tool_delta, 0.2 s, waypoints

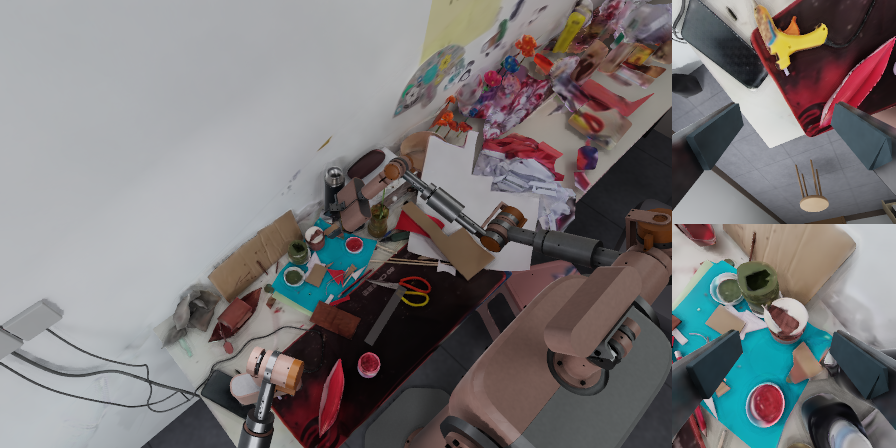R -21 1198 766, -61 79 -9, -15 0 99, 78. L -153 1131 236, 0 100 0, 97 0 26, 78. Camera 1299, 0 84 54, 100 0 0

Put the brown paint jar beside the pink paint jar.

R498499501500500500501 L500500500500500500501
